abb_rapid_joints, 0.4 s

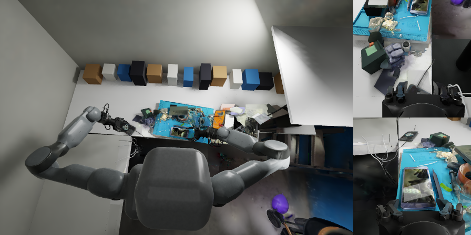R joints 7 27 -91 95 49 17 -26, 360 -99 45, 10 81 -58, 99 -12 -1, 81. L joints -15 -11 72 -89 -28 -7 61, 369 349 120, 0 -55 -84, -100 0 1, 58. Camera 61 -42 1257, 33 2 -94, 5 -100 0
T_ROB_R: MoveAbsJ [7.0,27.0,-91.4,94.6,48.7,16.9,-25.9], vmax, fine, tool0;
T_ROB_R: g_MoveTo 81.0;
T_ROB_L: MoveAbsJ [-14.5,-10.5,72.3,-88.9,-28.3,-6.7,60.6], vmax, fine, tool0;
T_ROB_L: g_MoveTo 57.8;

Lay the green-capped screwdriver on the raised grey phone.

T_ROB_R: MoveAbsJ [10.9,20.3,-91.0,101.2,49.3,12.3,-26.8], vmax, fine, tool0;
T_ROB_R: g_MoveTo 40.5;
T_ROB_L: g_MoveTo 58.4;
